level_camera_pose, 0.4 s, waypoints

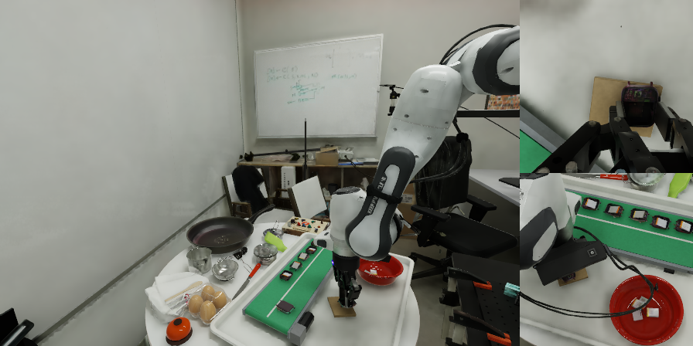R 233 560 656, 3 100 -1, 15 -2 -99, 35. Camera 604, -1 24 97, 100 4 0
R558640414503600499515498401035

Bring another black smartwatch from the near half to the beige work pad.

R556643416500600500514500401000
